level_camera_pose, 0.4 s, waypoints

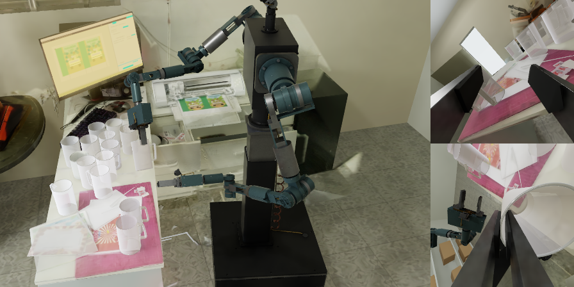R -308 1040 1534, 16 78 -61, -55 58 60, 5. L -216 1115 1342, -97 -6 -23, -21 65 73, 58. Base. Camera 1222, 0 56 83, 100 0 0
R423760633516578439445558560005 L446779586403494477479565573058 B500500500

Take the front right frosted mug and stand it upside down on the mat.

R424760628515568428455569556000 L447778591402495482485575565058
